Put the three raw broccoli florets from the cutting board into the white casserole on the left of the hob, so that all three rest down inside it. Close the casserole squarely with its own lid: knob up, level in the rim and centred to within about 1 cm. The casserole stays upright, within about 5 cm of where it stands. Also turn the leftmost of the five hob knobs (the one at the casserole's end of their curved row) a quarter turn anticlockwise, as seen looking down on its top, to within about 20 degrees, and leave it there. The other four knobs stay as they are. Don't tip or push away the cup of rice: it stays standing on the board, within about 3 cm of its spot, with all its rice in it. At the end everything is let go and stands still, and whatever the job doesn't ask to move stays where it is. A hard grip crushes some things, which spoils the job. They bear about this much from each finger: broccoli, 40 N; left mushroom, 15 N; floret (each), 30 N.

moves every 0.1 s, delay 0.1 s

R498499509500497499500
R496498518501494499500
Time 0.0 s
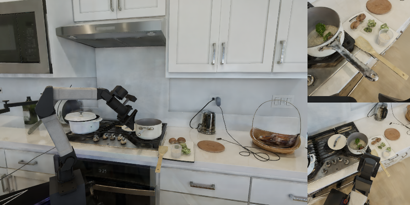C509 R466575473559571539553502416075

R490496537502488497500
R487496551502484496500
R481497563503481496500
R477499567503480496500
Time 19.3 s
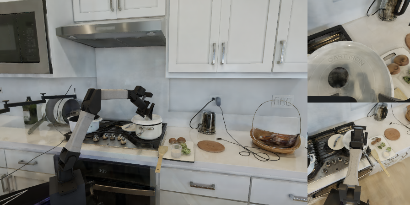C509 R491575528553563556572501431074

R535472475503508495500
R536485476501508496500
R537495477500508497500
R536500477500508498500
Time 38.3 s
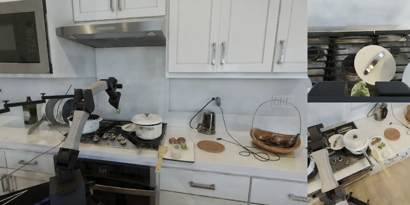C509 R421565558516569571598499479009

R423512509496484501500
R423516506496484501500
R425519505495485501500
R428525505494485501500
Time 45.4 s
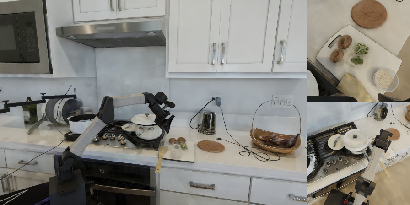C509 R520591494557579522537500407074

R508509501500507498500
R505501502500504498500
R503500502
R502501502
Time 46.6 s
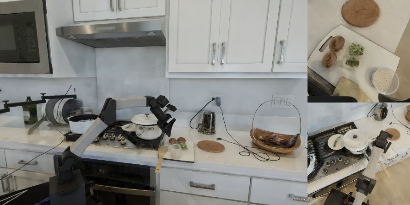C509 R522593494559579518531499405074

R500497500
R506503503501501497495
R512509507501502496495
R523522514501505493490
R529535520501508491491
R533546524502509490495
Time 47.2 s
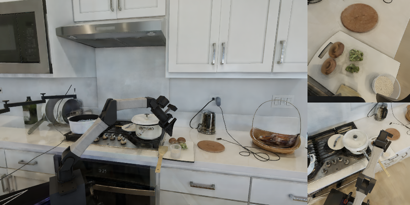C509 R528597498565574517527498404052

R535545525503510488505
R532539520504510488500
R530535515504510488500
R523528508503507491500
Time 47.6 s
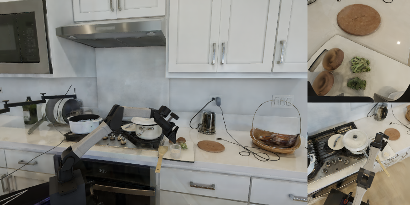C509 R537612505573567512519497402056

R518525504502505494500
R511522501501503497500
R507522499
R504517499
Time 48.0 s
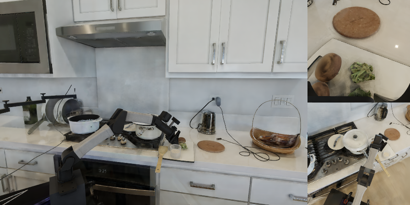C509 R542619507577563511516498401056

R502513498
R500511497
R499511496
R497512495499501503495
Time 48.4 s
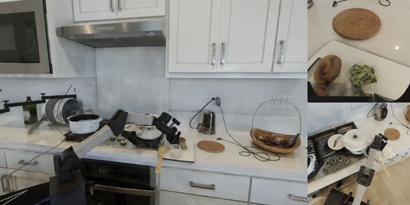C509 R543619507578561512515499401056

R497513495498500503495
R497513495498500503490
R497513495498500503490
R497512496498500503490
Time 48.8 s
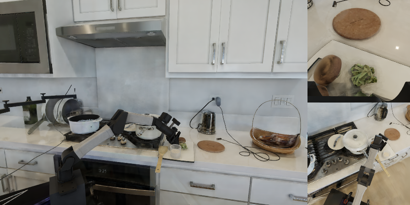C509 R543620507578562511515499401036

R497507498499500502490
R498504499499500501490
R498501499499500501490
R498501498499500501490
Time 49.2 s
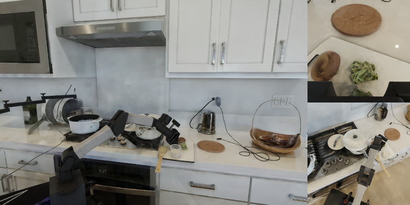C509 R542622507577563511515499401027

R499501498499500501495
R498501499499500501490
R498501499499500501495
R498501499499500501495
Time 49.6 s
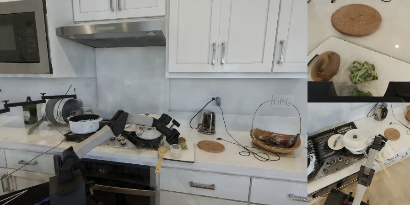C509 R542622507577563511515499401026

R499496498500500501495
R499491498500500500505
R497479499500500499500
R496467499500500498500
R495460499
R495452497500500496500
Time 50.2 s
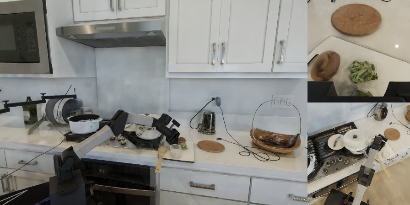C509 R541622506576564510515498401026

R498452499502500495500
R502453501503500493500
R504456503504500493500
R504461503503500493500
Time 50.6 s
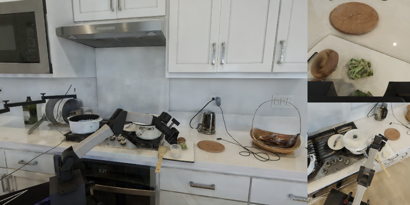C509 R540619505576565509514497401026

R503464504503499494500
R504463504503499493500
R504465504503499494500
R504472504503499495500
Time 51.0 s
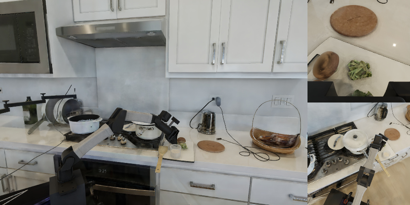C509 R540614505577563509514497401026

R503484504502500496500
R502496503
R502503503
R502503503
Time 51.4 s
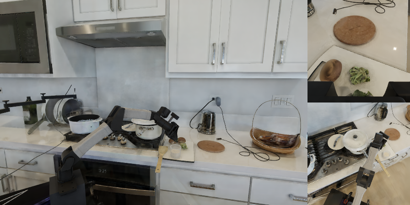C509 R541609506579561510514498401026

R502503502
R502504501
R501504501
R500505500
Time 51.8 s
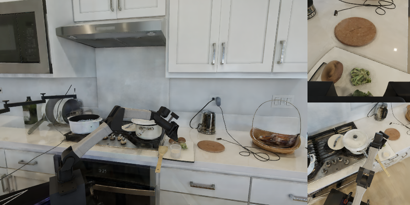C509 R541608506579560511514498401026

R500505500
R500506500
R499506500
R499506500
R496498500
R493489500500500502500
R486472497499498503500
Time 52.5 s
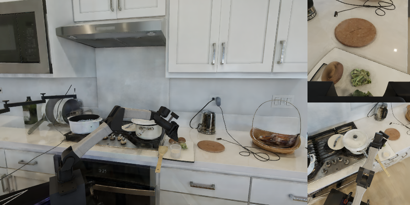C509 R541608506580560511514498401026

R479454494499497504500
R471435485499492506500
R464418478499486506500
R456408472500479506500
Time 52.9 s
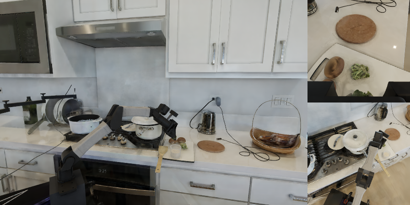C509 R534600505575565513520496402026

R451409467500475507500
R445428477499473507500
R439452492497473508500
R432476523497473508500
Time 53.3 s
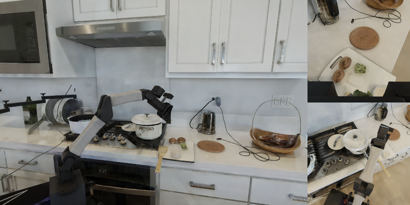C509 R523570498571564530540498408026

R426491546497474508500
R421497559497475507500
R421495560498476506500
R424492553499477504500
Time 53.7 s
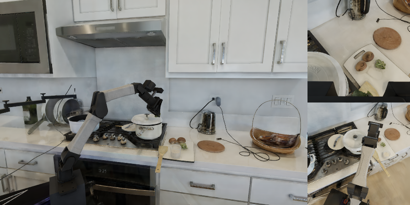C509 R501568517558568545563498422026

R428489545499479503500
R428490542499479502500
R428494541499478502500
R424496540499477502500
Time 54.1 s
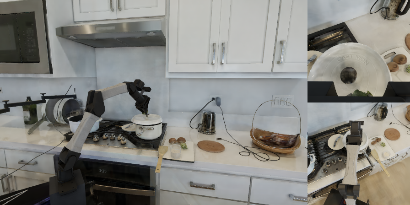C509 R480568535546569557579498439026

R422497538499476502500
R420498533498477502500
R420499530498477502500
R418501525498477502500
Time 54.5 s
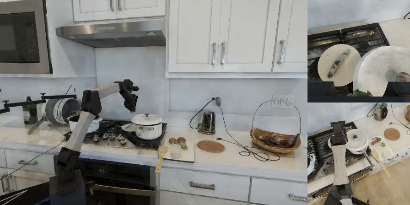C509 R454568550530569566592498460026

R418502522498476502500
R417503518497477502500
R416503515498477502500
R414504510497477502500
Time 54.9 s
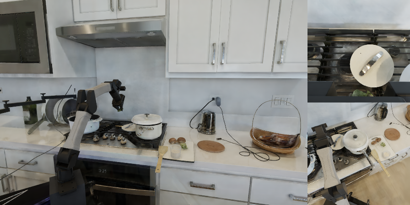C509 R426569560513570571599498484026

R414506507497476502500
R415509504497477502500
R417512503496477502500
R420519507497478502500
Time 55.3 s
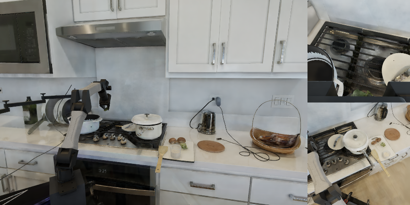C509 R398569563495569572600498509026

R422525512498479502500
R423532517499480502500
R423532521501480502500
R424530520503481503500
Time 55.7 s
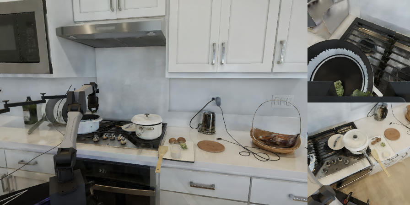C509 R371578566479572567595499531026

R425527518504482503500
R439531515503485502500
R452535515501488501500
R473544513498493500500
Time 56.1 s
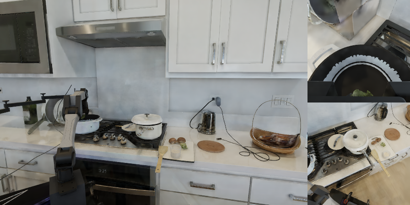C509 R349590570467571563588500547026

R487550512496497498500
R498547509495499498500
R501542507495500498500
R502530505497500498500
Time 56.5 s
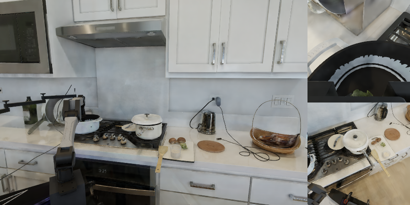C509 R345604572467575558587501550025

R503519504
R503508504500500499522
R504505504500500500522
R504506502499500500514
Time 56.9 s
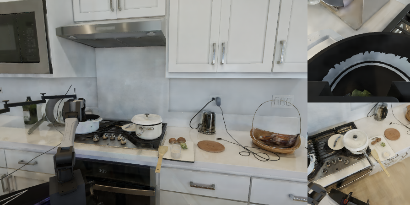C509 R345608573467575557587500550051

R504506501
R503506501
R503506501
R502506501
